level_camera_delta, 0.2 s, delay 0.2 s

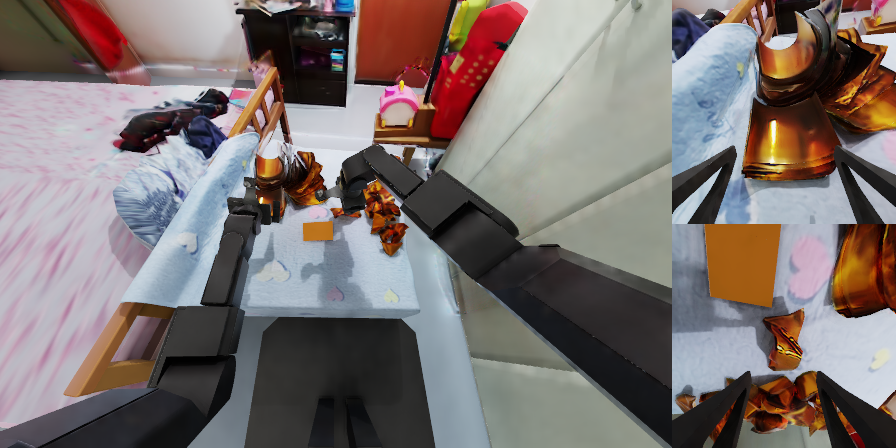R 45 535 385, -4 99 15, -24 -15 96, 64. L -240 530 382, -7 55 83, 99 13 0, 99. Base. Camera 621, 1 87 50, 100 -1 0

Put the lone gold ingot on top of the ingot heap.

R493525501500499500499 L500500500500500500500 B500500500
